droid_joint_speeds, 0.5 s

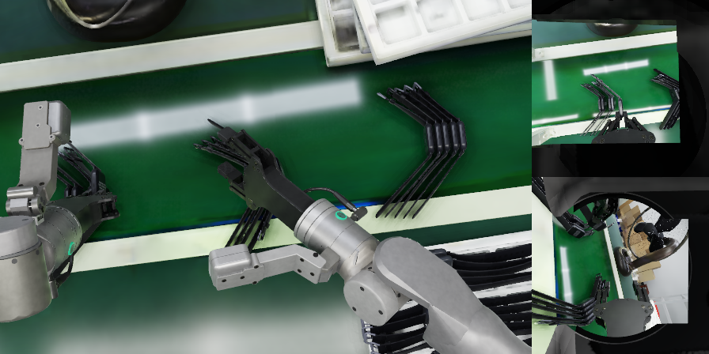R joints 22 26 -57 -87 -29 8 0, 507 44 128, 73 63 -25, 46 -19 87, 56. L joints -59 54 76 -102 -122 35 59, 477 219 121, 43 -2 -90, -6 -100 -1, 9. Camera 301 -28 847, 23 4 -97, -12 -99 -7

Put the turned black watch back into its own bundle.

[0.00, -0.05, 0.05, 0.02, 0.12, 0.06, 0.11, 0.23, 0.08, -0.06, 0.05, 0.12, 0.15, -0.06, -0.12, 1.00]
